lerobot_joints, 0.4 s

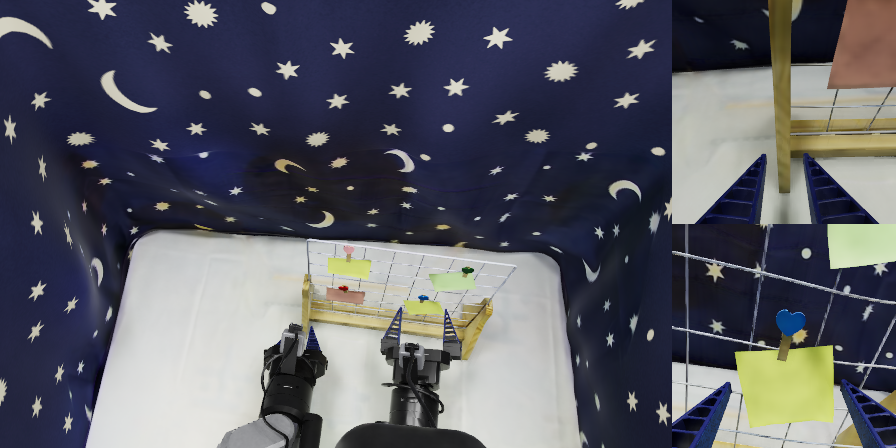R joints -12 -21 56 -94 81 62 0, 441 -118 152, 100 -6 0, -6 -97 24, 87. L joints -13 35 -57 -110 -42 60 7, 409 119 84, 90 -6 -42, -6 -100 0, 32. Camera 75 54 1230, 45 1 -89, 7 -100 2
{"right_j1.pos": -12.2, "right_j2.pos": -21.3, "right_j3.pos": 55.8, "right_j4.pos": -93.7, "right_j5.pos": 80.7, "right_j6.pos": 61.8, "right_j7.pos": -0.4, "right_grip.pos": 84, "left_j1.pos": -13.5, "left_j2.pos": 34.7, "left_j3.pos": -56.7, "left_j4.pos": -109.8, "left_j5.pos": -42.2, "left_j6.pos": 59.8, "left_j7.pos": 6.8, "left_grip.pos": 31}

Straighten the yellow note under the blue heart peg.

{"right_j1.pos": -13.3, "right_j2.pos": -21.0, "right_j3.pos": 55.1, "right_j4.pos": -92.9, "right_j5.pos": 79.8, "right_j6.pos": 61.2, "right_j7.pos": -0.7, "right_grip.pos": 83, "left_j1.pos": -17.3, "left_j2.pos": 32.6, "left_j3.pos": -55.3, "left_j4.pos": -102.5, "left_j5.pos": -40.8, "left_j6.pos": 56.1, "left_j7.pos": 4.9, "left_grip.pos": 27}
